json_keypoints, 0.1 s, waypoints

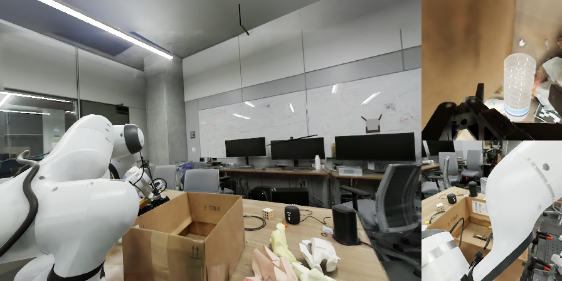R 604 419 142, 41 -44 -80, -17 82 -54, 73. Camera -91 -386 538, 82 57 3, 57 -82 -6
{"arm": {"points": [554.2, 471.5, 238.2, 611.7, 380.7, 167.3, 595.4, 457.7, 117.0]}}

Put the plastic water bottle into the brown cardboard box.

{"arm": {"points": [566.9, 474.1, 211.5, 625.6, 385.7, 138.4, 608.3, 464.4, 89.8]}}
